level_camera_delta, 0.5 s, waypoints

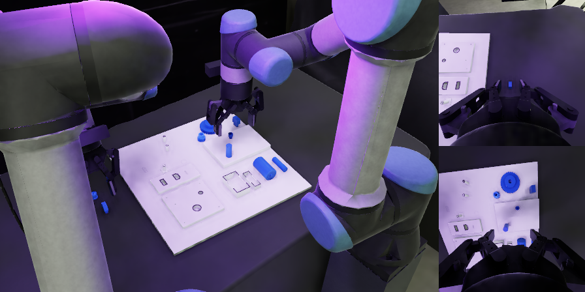R 38 734 924, -1 100 0, 90 0 44, 85. L -272 778 741, 25 88 -40, -85 0 -53, 43. Camera 835, 0 65 76, 100 0 0

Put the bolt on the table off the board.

R488542484499488499500 L500500500500500500501
